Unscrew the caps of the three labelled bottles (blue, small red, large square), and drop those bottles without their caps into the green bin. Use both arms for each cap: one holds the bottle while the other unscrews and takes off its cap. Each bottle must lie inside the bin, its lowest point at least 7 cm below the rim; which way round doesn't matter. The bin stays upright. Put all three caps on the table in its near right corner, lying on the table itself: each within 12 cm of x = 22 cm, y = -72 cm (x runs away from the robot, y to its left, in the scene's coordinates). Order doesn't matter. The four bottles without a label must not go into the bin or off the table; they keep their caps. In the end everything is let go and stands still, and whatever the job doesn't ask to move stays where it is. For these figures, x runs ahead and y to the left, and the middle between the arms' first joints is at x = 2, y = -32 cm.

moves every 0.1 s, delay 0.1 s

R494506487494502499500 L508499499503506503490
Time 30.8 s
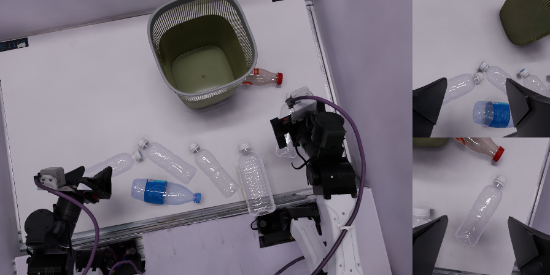C585 R557710281479571567590488541085 L425699247513540591594467501086

R487512474489503499500 L515497499507511506490
R477521452480506497500 L528495498512521512493
R473526436474509496500 L538490498518529516500
R473530425470512495500 L544481498524535518500
R477533421468516494500 L546477499527537519500
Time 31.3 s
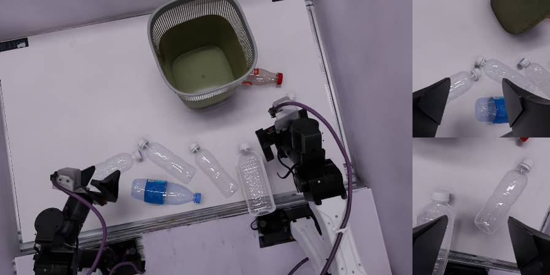C585 R546716266480584550589495545085 L434703245528538588595478479076

R481533422468518493500 L546476499528538519500
R483533425468518491500 L548477499528539519500
R490526441474517492500 L548478498528539519500
R496519457481515493500 L549478496529539519500
R503510475489512495500 L549482496528539519500
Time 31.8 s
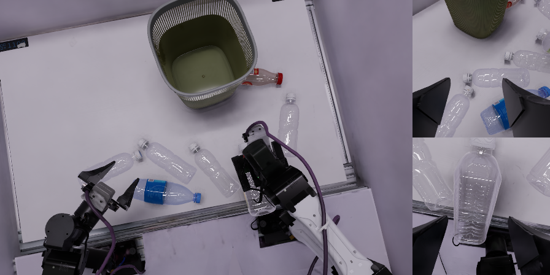C585 R536727241490598520594502535085 L450698244559525577578508438076

R504504486494508496500 L548481494528539519500
R504502492496505497500 L547478494529539519500
R504502494497503497500 L548472494530540518500
R504502495498502497500 L548467494531540517500
R504501495498501497500 L547469491530541516500
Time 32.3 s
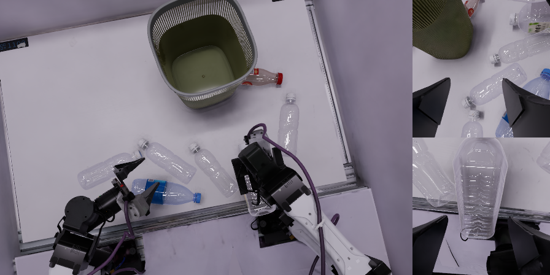C585 R536727239492598517596503528085 L466698244582528550538539416076

R504501496498500497500 L546475489528540516500
R504501497 L545482487526540517500
R503501499 L544486486525540518500
L543487484524540518500
L539489484522539517500
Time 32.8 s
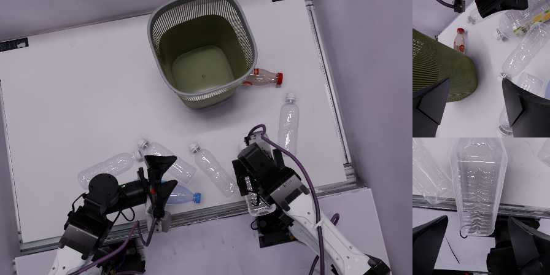C585 R537728238495599514596501528085 L484692244591537519489566425076

L536492482520537516500
L526495482515530513500
L517497482511524509500
L507497484506516505500
L502495487503510502500
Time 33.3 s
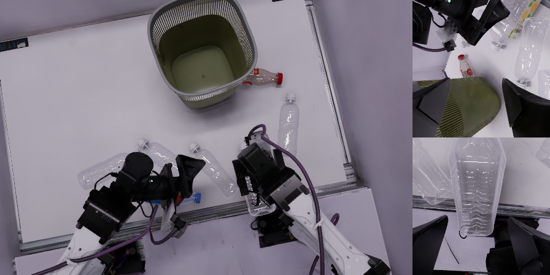C585 R537728238495599515596501528085 L494691243586550500457573446076

L501494489501507500500
L502492491500505499500
L503491492500504498500
L504490493499504498500
L504491494499504498500
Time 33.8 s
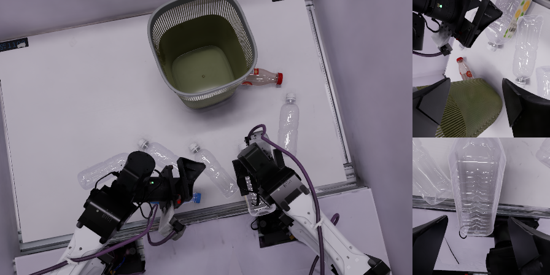C585 R537728238495599515596501528085 L494691241585553497453573450076

L503494494499503498500
L502499496
L501502497
L500502498
L499502499
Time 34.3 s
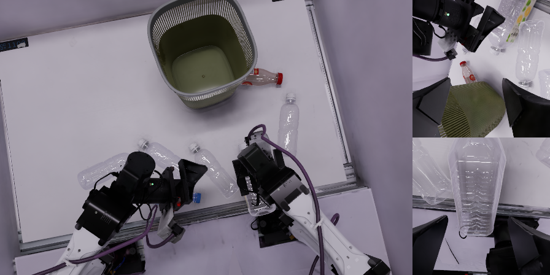C585 R537728238495599515596501528085 L495689240586551494453574451076

L499502500
L499502500
L499502500
L499502500
L499502500
L499502500
L499502500
L499502500
R501504496501501500500
R503509492501502500500
R502516493
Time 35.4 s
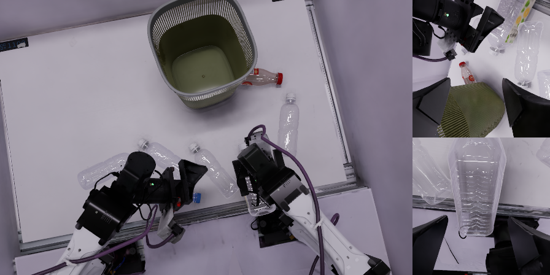C585 R538729236496599514596500529085 L495690239586551494453573451076

R501520498501503501500
R498523505501503501500
R496524509502503501500
R495524511502502502500
R494525512502502502500
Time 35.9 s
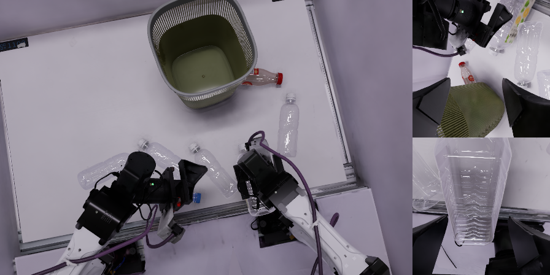C585 R539738235496599514596500528085 L495690239586551494453573451076

R494526512502502502500
R496527511
R496525511
R495523512502502502500
R495517512502501502500
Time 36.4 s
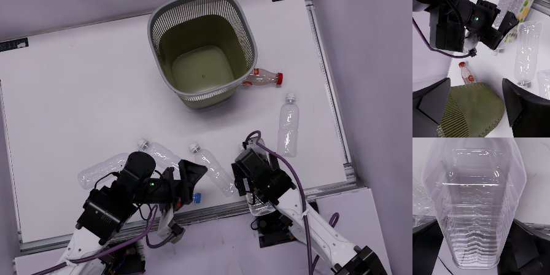C585 R538748236496599513596500527085 L495690239586551494453573451076

R496512511502501502500
R497506509
R498503507
R499502505
R500502503
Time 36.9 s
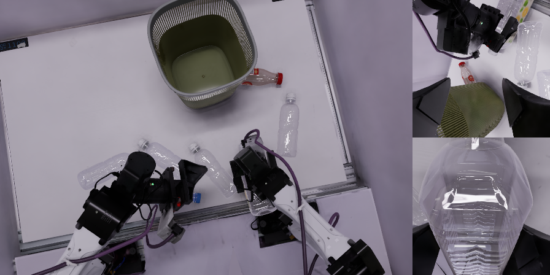C585 R537750238495599515596501527085 L495690239586551494453573451076

R501502503
R501502502
hold
hold
hold
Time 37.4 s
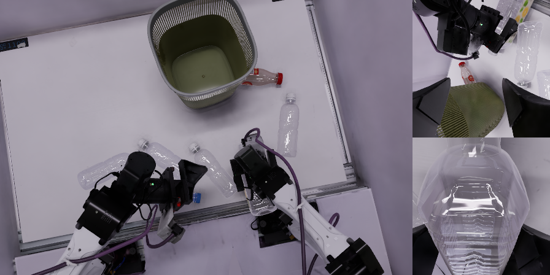C585 R537751239495599516596501527085 L495690239586551494453573451076

hold
R500500499500500500471
R500500499500500500471
R500500499500500500479
R500500499500501500486
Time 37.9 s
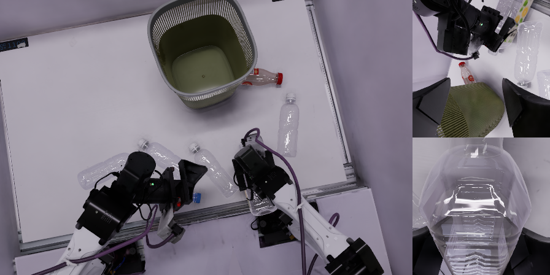C585 R537751239495599516596501527072 L495690239586551494453573451076

R500500499500501500486
R500500499500500500486
R497489503
R493478507
R489461513501499500490
R484446518503497500490
R486445515506492500490
R493450508508487499490
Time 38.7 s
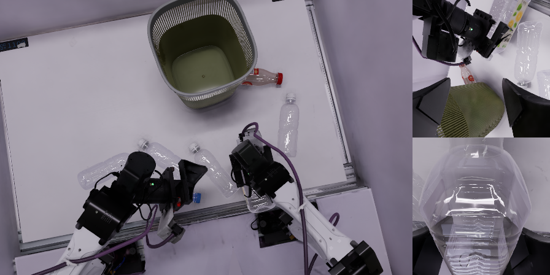C585 R533741243493598518596502527072 L495690239586551494453573451076

R502462498513478498490
R505465494518472498490
R506466494524467500490
R507471494526465500490
R510478494526465498490
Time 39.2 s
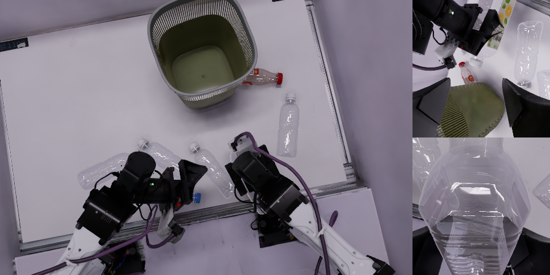C585 R532726242480591535583497556072 L495690239586551494453573451076

R508479496527464498490
R505477499528464499490
R502476500529464500490
R500475501529465500490 L513507500
R498475501528466500490 L525514499
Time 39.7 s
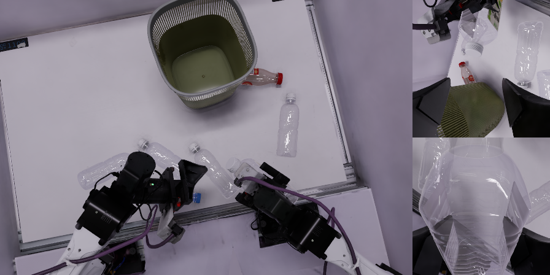C585 R536720237458576549553476582072 L495690240586551494453573451076

R499481501522473499490 L528516499
R499486501517479498490 L526516502
R496490501510486499490 L516512508499497500500
R494492501506490500490 L510511509498497501500
R494493501504494501490 L505509509498497501500
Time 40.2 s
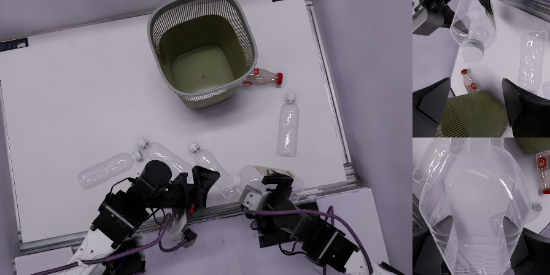C585 R537716237448568552533460586072 L502693237586551493452575454076

R494493501503496502490 L504509507497498501500
R494493501502498503490 L503509507497498501500
R495493501502498503490 L503509506497498501500
R495493501502498503490 L503509504497498502500
R495494502502499503490 L502505502
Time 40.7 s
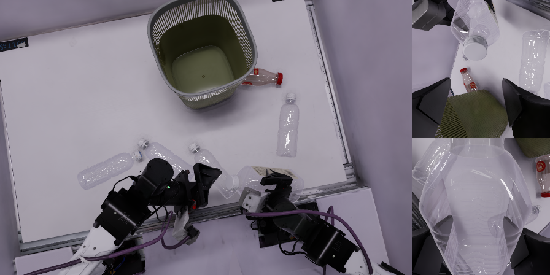C585 R536716237447568551529459586072 L503694238586551493453574453076

R495494502502499503490 L500502501
R496495502
R498496501
R499497500
hold
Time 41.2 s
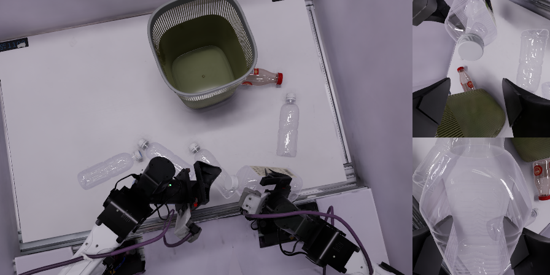C585 R535715238445566551530458586072 L503695239585552494452573451076

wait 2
L506499498
L511499497
L519501496
L526502496
L528503498
L528503501502499498500
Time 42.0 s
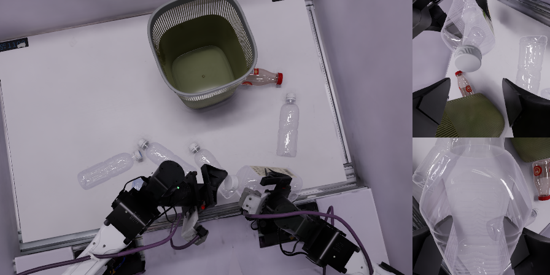C585 R535715238445566551530458586072 L509698236584553492450571450076

L521500504503498497500
L516497505503498497500
L510495505503498497500
L506496504
L504497502
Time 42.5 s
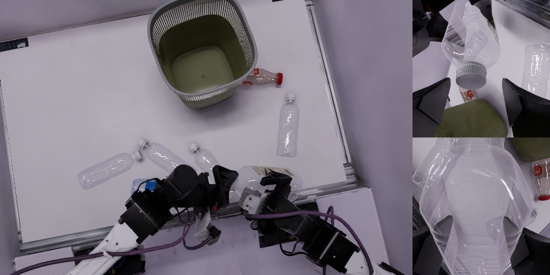C585 R535715238445566551530458586072 L514699237585552494452573451076

L503498502
L503499501
L502499500
L502500500
hold
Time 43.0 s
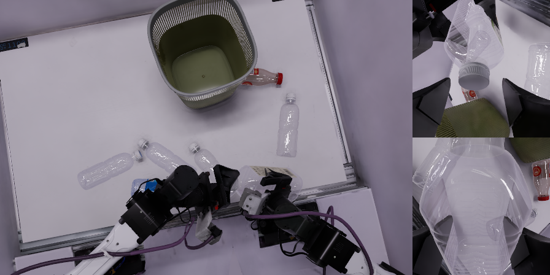C585 R535714238444565552530458586072 L515698237586551495453574451076

hold
hold
hold
L499501500499500500460
L499501500499500500460
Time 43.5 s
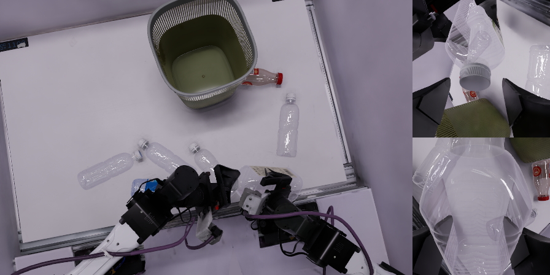C585 R535714238444565552530458586072 L515698237586551495453574451064

L500501500499500500461
L499501499499501501486
L499501499499501501487
L499501499500501500487
L500501499489494501490
L500501498478488502490
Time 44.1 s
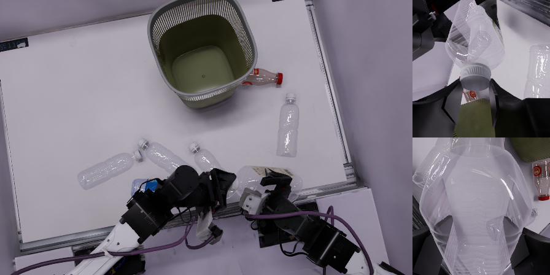C585 R535715237445566551530458586072 L515699237586551495453573451038

L499500499458477503490
L499499499442467504490
R498498502 L498498498431461505490
R497498502 L498497497425457504490
R496498501 L496497496423456504490
